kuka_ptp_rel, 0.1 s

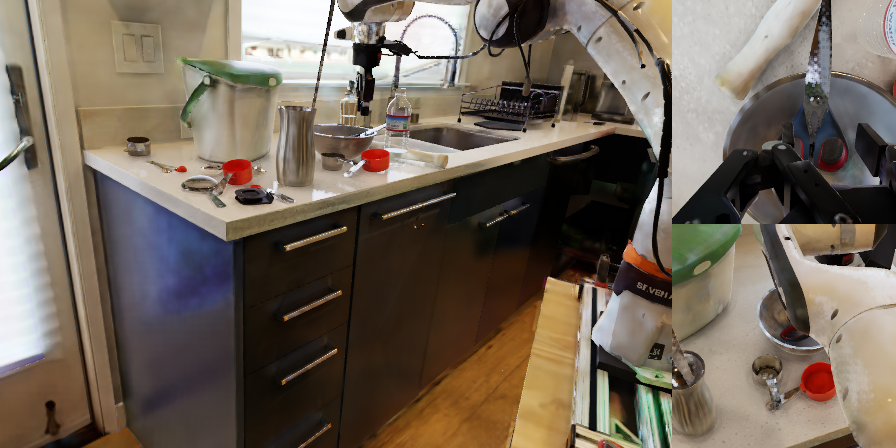R joints -17 47 -18 -51 10 101 -69, 690 -368 133, 2 -9 -100, -61 79 -9, 47. Camera 137 754 273, 45 -82 -35, -86 -50 7

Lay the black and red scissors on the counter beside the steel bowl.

PTP_REL {A1 -0.11, A2 0.17, A3 0.08, A4 0.32, A5 0.03, A6 -0.22, A7 -0.06}
GRIP(47.3)
